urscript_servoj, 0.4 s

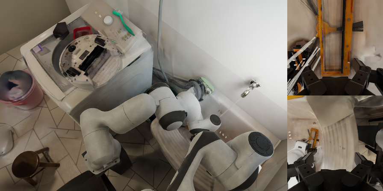R joints 1 -40 0 -154 0 113 45, 327 -205 494, -2 -1 -100, -100 -3 2, 85. L joints -18 61 -10 -98 13 154 24, 521 -87 31, -9 -2 -100, -96 25 9, 75. Camera 28 -81 1300, 30 35 -89, 76 -65 0
servoj([0.0149, -0.6971, -0.0005, -2.6828, -0.0082, 1.9642, 0.7812]) # right
rq_move(0) # right
servoj([-0.3166, 1.0652, -0.1720, -1.7187, 0.2290, 2.6867, 0.4248]) # left
rq_move(30) # left

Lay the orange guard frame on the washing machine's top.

servoj([-0.3069, 1.0692, -0.1795, -1.7219, 0.2263, 2.6980, 0.4431]) # left
rq_move(150) # left
